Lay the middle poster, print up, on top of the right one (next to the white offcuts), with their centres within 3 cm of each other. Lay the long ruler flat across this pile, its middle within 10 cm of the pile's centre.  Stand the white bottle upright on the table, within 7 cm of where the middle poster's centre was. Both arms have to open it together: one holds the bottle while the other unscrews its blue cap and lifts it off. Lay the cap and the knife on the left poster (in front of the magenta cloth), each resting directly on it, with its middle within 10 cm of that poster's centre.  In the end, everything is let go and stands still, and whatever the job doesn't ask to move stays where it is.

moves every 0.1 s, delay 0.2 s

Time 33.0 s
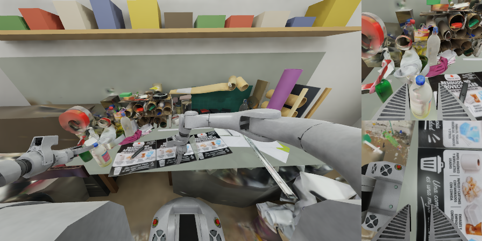C531 R490656369482598498479498598039e570557320 L362606359494550587600500507059e400572209 E500530

R498505499
R499504499
R499504499
R499504499
R499504500
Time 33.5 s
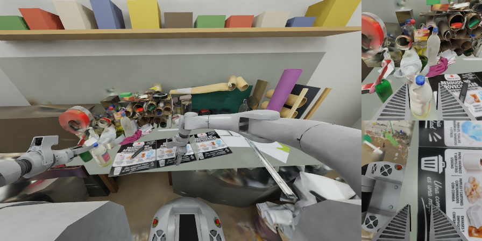C531 R490658368482598498479499598039e570558320 L362606359494550587600500507059e400572209 E500530

R499504500
R499504499
R499504499
R499505499
R499505500
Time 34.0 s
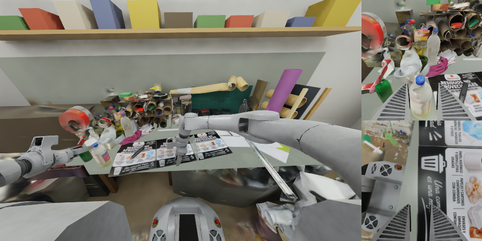C531 R490659368482598498479499598039e570559320 L362606359494550587600500507059e400572209 E500530

R499504499
R499504499
R499504499
R499504500
R499504500
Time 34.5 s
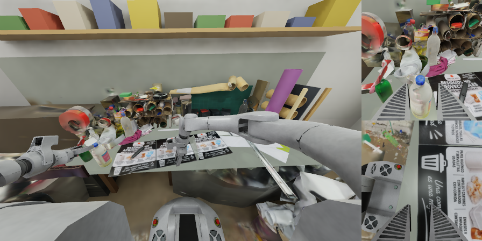C531 R490660368482598498479499598039e569559319 L362606359494550587600500507059e400572209 E500530

R499504499
R499505499
R499505499
R500500500
hold
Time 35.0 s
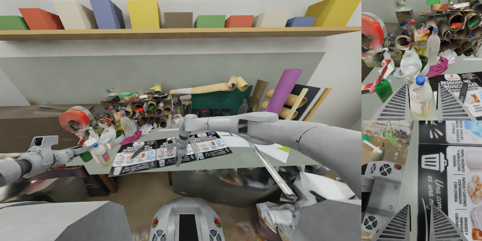C531 R490661368482598498479499598039e569560319 L362606359494550587600500507059e400572209 E500530

hold
hold
hold
R499500500500500500460
R499500500500500500460
R500500499500500500482
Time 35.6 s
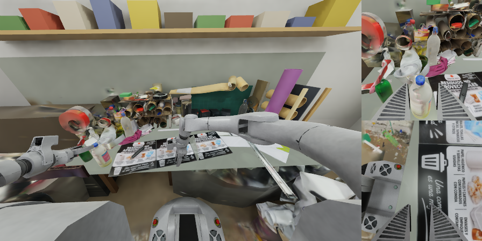C531 R490661369482598498479498598028e569560319 L362606359494550587600500507059e400572209 E500530

R500500500500500500492
R500500500500500500492
R500500500500500500492
hold
R499501500
R499503500
R499503499
R500500500
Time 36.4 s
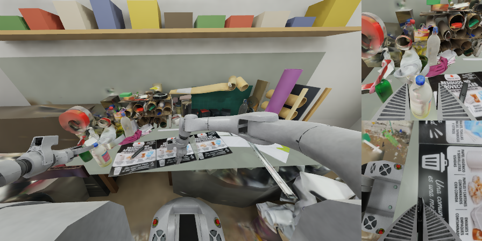C531 R490661369482598498479498598008e569560319 L362606359494550587600500507059e400572209 E500530

hold
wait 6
R498478506504500501492
R497455513508500502492
R496443522511501502492
R497444524511501502492
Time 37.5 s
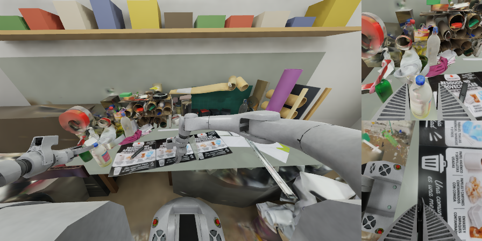C531 R489656369481598501478495597008e571558320 L362606359494550587600500507059e400572209 E500530

R495448531513500503492
R494451538515500503492
R493454541516501503492
R492455542516501503492
R493457542515501504492
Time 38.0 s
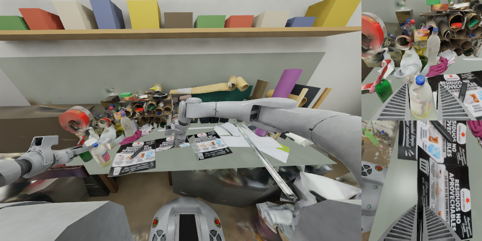C531 R486631384476595522479473594008e577548323 L362606359494550587600500507059e400572209 E500530

R492456543515501504492
R492458544515500503492
R489459545514500503492
R489460546513500503492
R488461547513500503492
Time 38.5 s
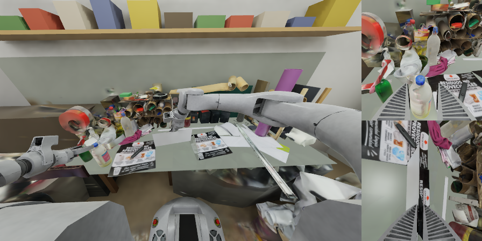C531 R482610405472584545482449584008e577544325 L362606359494550587600500507059e400572209 E500530

R488459545514500503492
R489458543514500504492
R492456534511500503492
R495455526509500502492
R502461520507500502492
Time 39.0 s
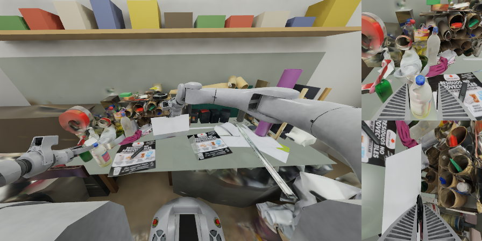C531 R477591427468571563485431570008e574541326 L362606359494550587600500507059e400572209 E500530

R510471515505500501492
R515482511503501501492
R514489507
R514494505
R514494504
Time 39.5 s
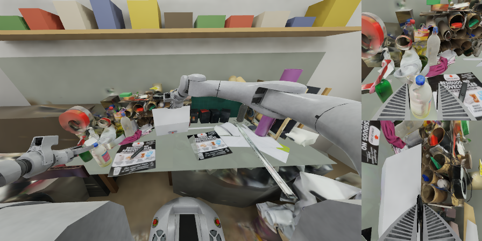C531 R480579435466565568486425564008e575537326 L362606359494550587600500507059e400572209 E500530

R514494504
R514495504
R514496503
R514497503
R514497503
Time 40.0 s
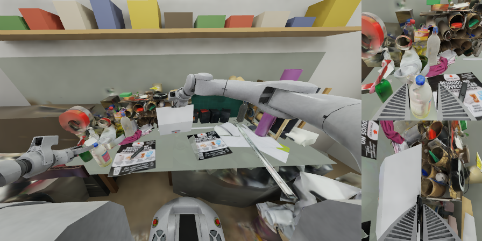C531 R487577437467564569487424564008e581537325 L362606359494550587600500507059e400572209 E500530

R514497503
R514497502
R514498502
R514498503
R513498502
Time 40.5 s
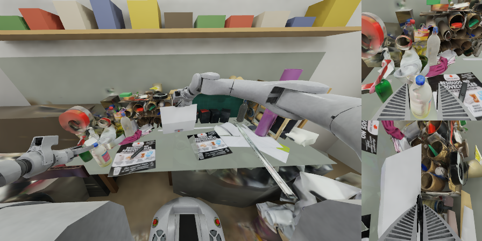C531 R495577439467564569487424564008e586536324 L362606359494550587600500507059e400572209 E500530

R513499502
R513499502
R514499502
R514499502
R514499502
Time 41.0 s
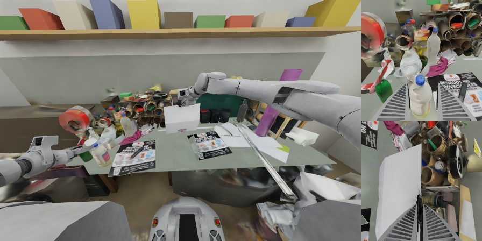C531 R502576440467564569487424564008e591536322 L362606359494550587600500507059e400572209 E500530

R514500502
R514500502
R513499502
R513499502
R514499503
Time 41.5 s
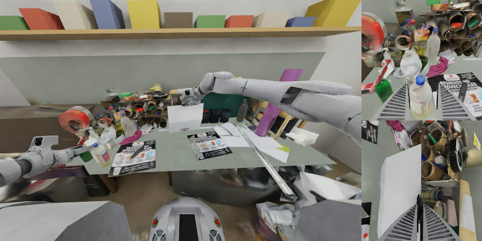C531 R509576442466564569487424564008e595536320 L362606359494550587600500507059e400572209 E500530

R516499503
R516500503
R516500503
R515500503
R515499503
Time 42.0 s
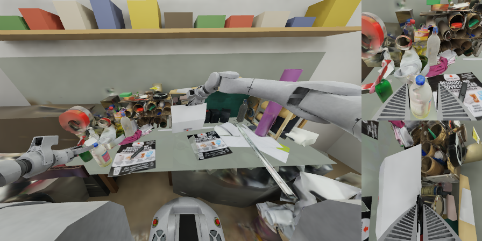C531 R516576443466564569486424564008e599536319 L362606359494550587600500507059e400572209 E500530

R514499503
R514499503
R515499503
R516499503
R516500503500501500492
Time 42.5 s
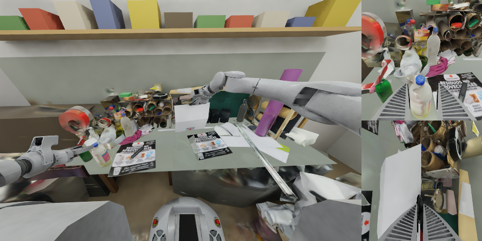C531 R523576445466564569486424564008e602536317 L362606359494550587600500507059e400572209 E500530

R515500503
R515499503
R516499503
R514499503
R514499503e503505497
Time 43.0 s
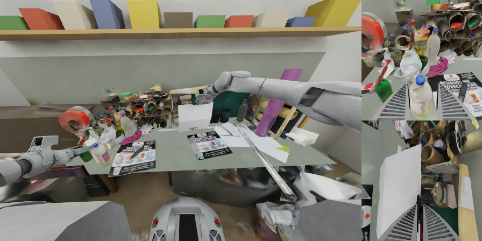C531 R530576446467564569487424564008e604536315 L362606359494550587600500507059e400572209 E500530

R515500503
R516504503
R516501503
R516499503
R516499503
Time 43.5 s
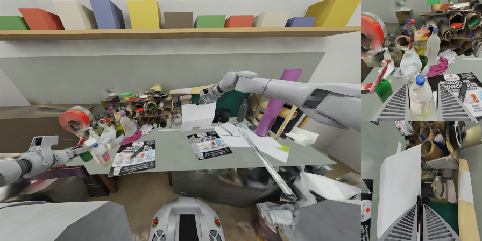C531 R537576448467564569487424564008e606537313 L362606359494550587600500507059e400572209 E500530

R516499503
R512499502
R511502501
R512505500
R514507501499501500492
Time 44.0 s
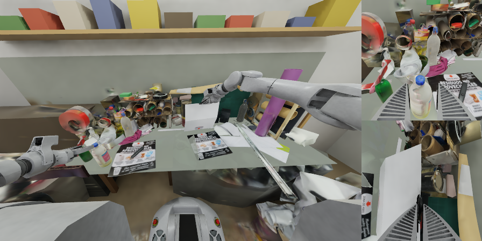C531 R544576449467564569487424564008e608537312 L362606359494550587600500507059e400572209 E500530

R513505501
R508509498499501500492
R506513496498501500492
R504515495497500500492
R504515495497500500492
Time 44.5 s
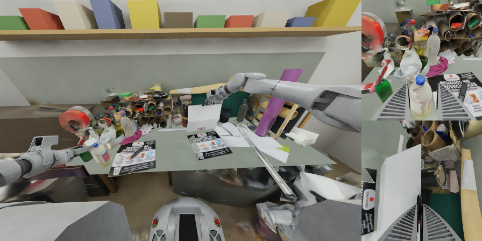C531 R549580448468565568487425565008e610538311 L362606359494550587600500507059e400572209 E500530

R504515494497500499492
R504515492497500499492
R503513491
R502514490497500500492
R503514491497501500492
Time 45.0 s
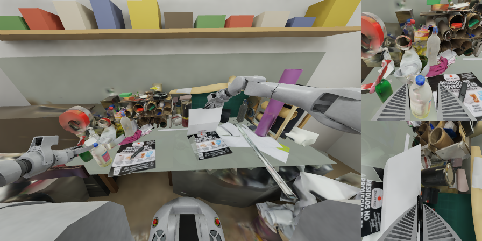C531 R551587445468569565486428568008e611539310 L362606359494550587600500507059e400572209 E500530

R503514491
R503514491497501499492
R503514491497501499492
R502512492
R503511490498500500492
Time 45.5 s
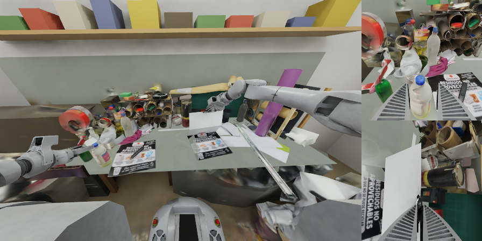C531 R551592441469571563486431571008e612540308 L362606359494550587600500507059e400572209 E500530

R504511490497501500492
R504511489
R503512488497500500492
R504512488
R503511488498500499492
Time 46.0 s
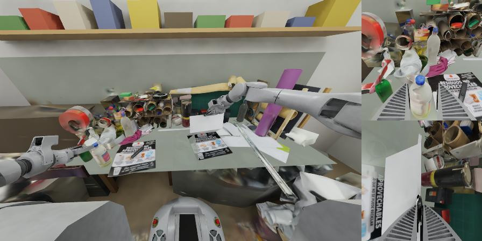C531 R553597436469574560485434574008e614541306 L362606359494550587600500507059e400572209 E500530

R503511487497501499492
R503510489
R503511489498501500492
R504512489497500500492
R504511490497500499492
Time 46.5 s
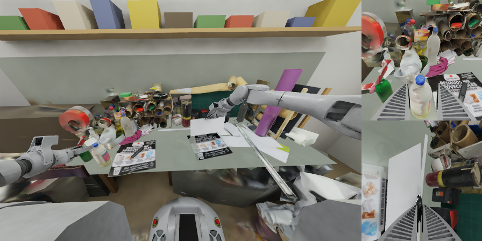C531 R553602430470576557485437576008e616542303 L362606359494550587600500507059e400572209 E500530

R503511488497500499492
R503511488
R504512488497501500492
R504512489497501500492
R503511490497501499492
